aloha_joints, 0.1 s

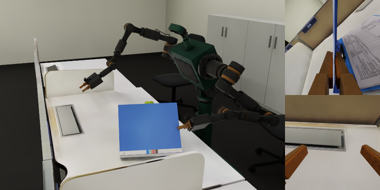R joints 46 79 92 78 -19 -31 5, 706 -352 131, 86 6 -50, 8 -100 1, 72. L joints -64 -82 94 -158 5 23 35, 337 463 135, 98 -13 -16, -20 -74 -65, 2. Camera 988 1673 812, -32 -88 -34, -94 35 0
[-1.125, -1.426, 1.645, -2.759, 0.082, 0.400, 0.611, 0.02, 0.801, 1.373, 1.603, 1.360, -0.339, -0.536, 0.079, 1.00]

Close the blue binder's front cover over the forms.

[-1.110, -1.475, 1.725, -2.752, 0.170, 0.373, 0.697, 0.00, 0.801, 1.373, 1.603, 1.360, -0.339, -0.536, 0.079, 0.99]
